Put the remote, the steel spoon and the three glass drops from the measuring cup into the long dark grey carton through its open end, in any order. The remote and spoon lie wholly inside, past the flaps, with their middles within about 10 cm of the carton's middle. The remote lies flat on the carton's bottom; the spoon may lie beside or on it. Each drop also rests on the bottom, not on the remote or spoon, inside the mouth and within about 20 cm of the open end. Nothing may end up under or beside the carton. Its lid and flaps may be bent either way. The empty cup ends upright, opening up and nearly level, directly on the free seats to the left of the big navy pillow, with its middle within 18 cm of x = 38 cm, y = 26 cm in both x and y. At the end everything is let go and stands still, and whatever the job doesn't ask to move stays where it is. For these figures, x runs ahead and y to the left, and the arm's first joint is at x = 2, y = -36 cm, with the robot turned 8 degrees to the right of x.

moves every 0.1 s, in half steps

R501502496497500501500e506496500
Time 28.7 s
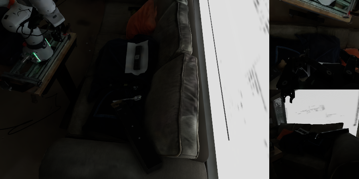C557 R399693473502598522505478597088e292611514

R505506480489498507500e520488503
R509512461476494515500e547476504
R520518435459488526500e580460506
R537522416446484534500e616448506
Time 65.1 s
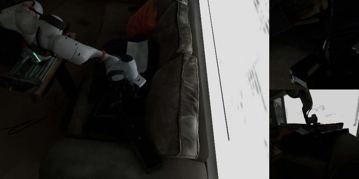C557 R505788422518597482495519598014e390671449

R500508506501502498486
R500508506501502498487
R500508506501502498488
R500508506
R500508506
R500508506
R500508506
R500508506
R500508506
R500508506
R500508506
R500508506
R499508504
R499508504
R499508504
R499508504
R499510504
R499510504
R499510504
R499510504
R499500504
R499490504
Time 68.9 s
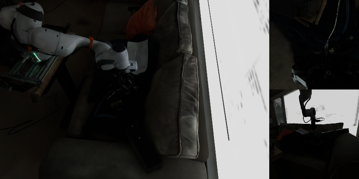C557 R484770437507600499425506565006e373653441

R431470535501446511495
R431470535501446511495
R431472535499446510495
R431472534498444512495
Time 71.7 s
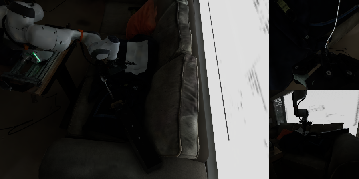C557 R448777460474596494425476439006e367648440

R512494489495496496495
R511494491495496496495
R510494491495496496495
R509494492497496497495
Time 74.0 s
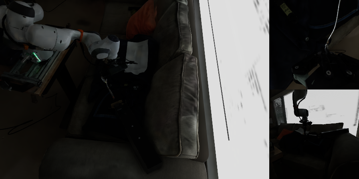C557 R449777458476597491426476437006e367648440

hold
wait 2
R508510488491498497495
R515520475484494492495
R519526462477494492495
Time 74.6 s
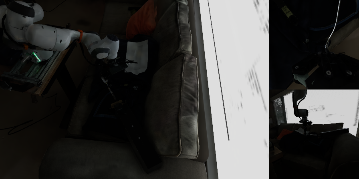C557 R450777456478597488427476436006e367648440

R521530457477494494495
R525524452480498497495
R533516446485500499495
R540510440489502501495
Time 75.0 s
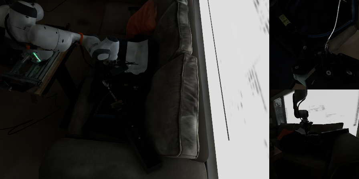C557 R452780450481596480428472436006e369649441

R541508436490502503495
R540508433492500504495
R539512435494500506495
R541512430492502510495
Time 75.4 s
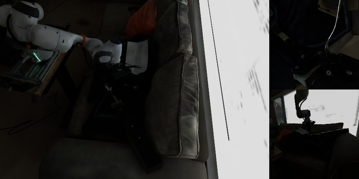C557 R458778440482595477428471437006e371649442

R544514422492502512495
R537520443496502511495
R537522443495504513495
R538520437495504513495
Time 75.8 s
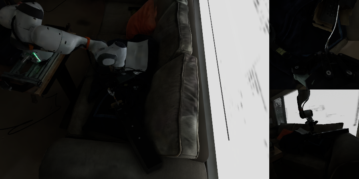C557 R463777430480594472429466438006e374652442

R530522449498504512495
R532522443496504511495
R531522441496504511495
R526520448496504511495
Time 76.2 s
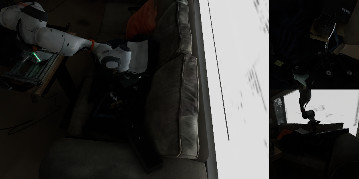C557 R468776422478593470430463439006e378656443

R525522452497504509495
R521524457497504509495
R518524460497504508495
R510526472497504508495
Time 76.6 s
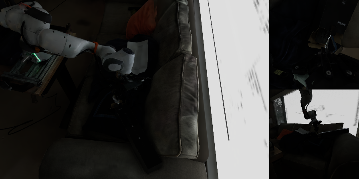C557 R472776415478592469429462440006e381659444

R506526477497504508495
R503526478497504508495
R503528478497504508495
R503528480497504508495
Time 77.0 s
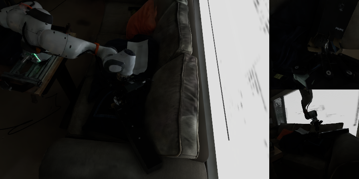C557 R473775413478592468429463441006e382660444

R503528480497502508495
R501530479497502509495
R500530483497502509495
R496530486497502509495
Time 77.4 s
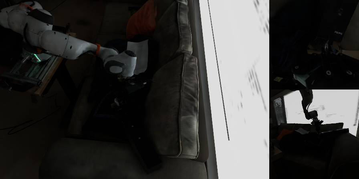C557 R475776410478592468429462441006e383661445

R495528490497502508495
R494528492497502508495
R492528493497502508495
R492528493497502508495
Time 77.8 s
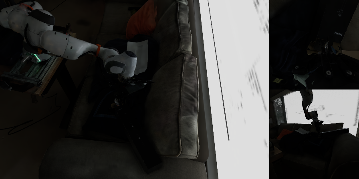C557 R475776409477592467429461441006e383662445

R493526496499502508495
R496520499
R497512501
R497506501
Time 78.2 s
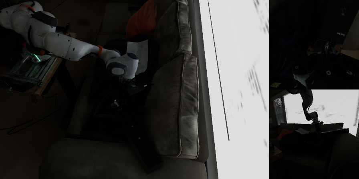C557 R474779409474591467430459442006e385665446

hold
hold
hold
hold
R499498502501500498523
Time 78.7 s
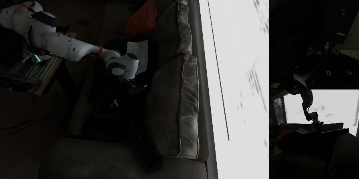C557 R474779409474591467430459442006e385665446

R499498502501500498523
R499498502501500498522
R499496502501500498512
R499496502
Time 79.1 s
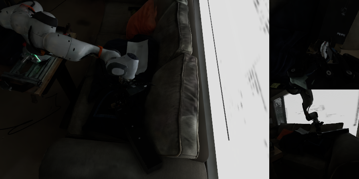C557 R474779409474591467430459442029e385665446

R501496504
R497478520494500487500
R497460535485498476500
R486456542476498464500
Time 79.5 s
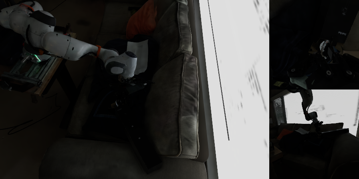C557 R475779410478591466428461442029e384663445

R472458543469498460500
R460472541468498457500
R453484539468498457500
R452492534467498455500
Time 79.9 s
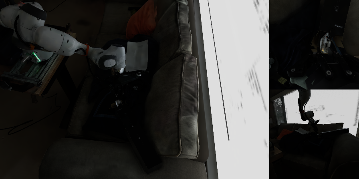C557 R474776416501587451421470446029e376652443

R454494531467498455500
R461492529468498453500
R465488528469498454500
R473492523470498452500
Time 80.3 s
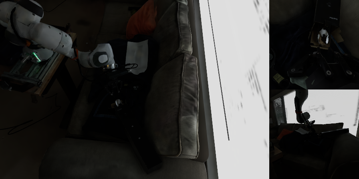C557 R468779421520576438417479448029e373647444

R480494516469498454500
R489492509476500464500
R499492504481502470500
R510490497483500475500
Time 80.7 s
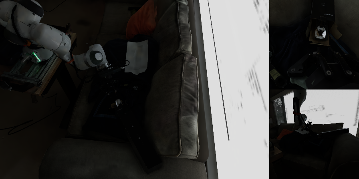C557 R464781422531566431415487449029e373646444

R515492494483500475500
R515498494485500476500
R514504496487500476500
R516508497488500479500
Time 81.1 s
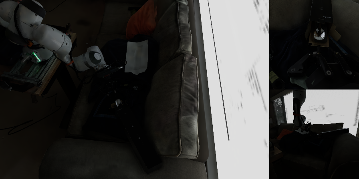C557 R464782421537558428415491449029e374647445

R515504499491500482500
R516500501494500487500
R518494502496502488500
R518492502495502490500
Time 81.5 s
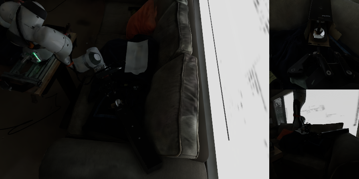C557 R463783421538556427414492449029e375649444

R518490502495500490500
R518492502497500490500
R515494501498500493500
R511496499
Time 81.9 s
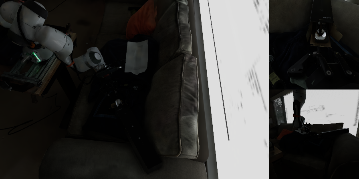C557 R465782422540554426414495449029e376649445

R508498496
R504498495
R501500496
hold
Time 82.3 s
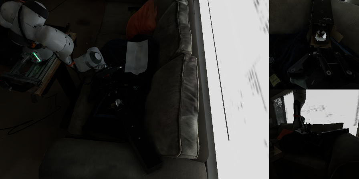C557 R466782421540553426414495450029e376649445

hold
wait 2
R515502493498498499493
R529502483494496498493
R538502471492496497495
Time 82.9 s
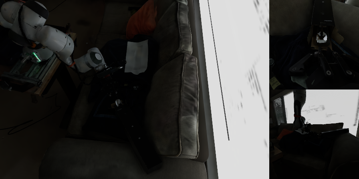C557 R468781419542552425414495449021e377649445

R539504460492496497500
R535504453492498497500
R531502447492498497500
R528500444492498497500e515514505
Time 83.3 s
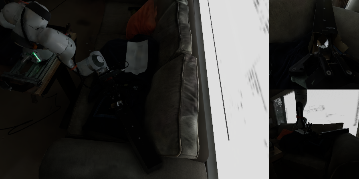C557 R473780412544546423415495448022e378652445

R526500443492498497500e516512508
R528500444493498496500
R529498446494498494500
R519502462
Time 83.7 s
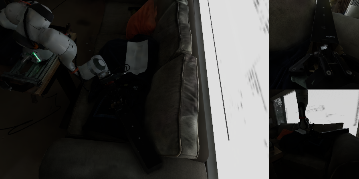C557 R476778404546541421415494448022e380653446

R512508479e509510503
R492512512506500502500e509494510
R478514539509502505500
R467510554511502506500
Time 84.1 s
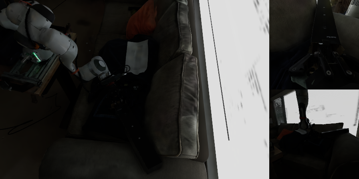C557 R476780405546542422415495447022e381654447

R459504558511504506500
R457496551509504505500
R461496540507504504500
R467498529505504504500e502472518
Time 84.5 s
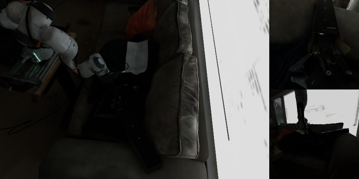C557 R473782411545546423415495447022e382652448

R471502522503504503500e505478516
R476504513
R482506504
R485508499
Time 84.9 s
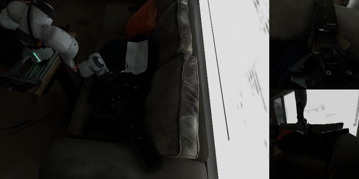C557 R472784413545546424415496447022e383652449

R487510495501502503500
R491512497
R492510497e509498510
R496510501e509498510
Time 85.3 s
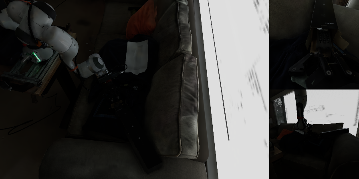C557 R471785412545546423415495448022e383652449

R497508503
R499506504
R497504503
R496504501
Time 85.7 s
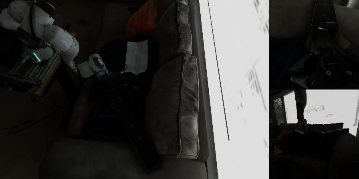C557 R471785412545546423415495447022e384652450

R496504501
R496502501
R496500501
hold
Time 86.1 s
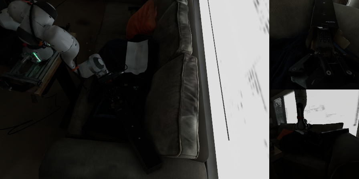C557 R471786412544547424415495448022e384652450

hold
hold
hold
hold
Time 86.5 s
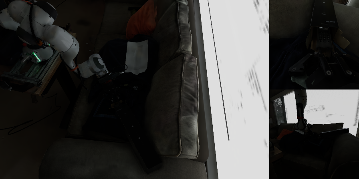C557 R471786412544547424415495448022e384652450

hold
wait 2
R504498489496498499479
R511498474494498498479
R519496464491496497481
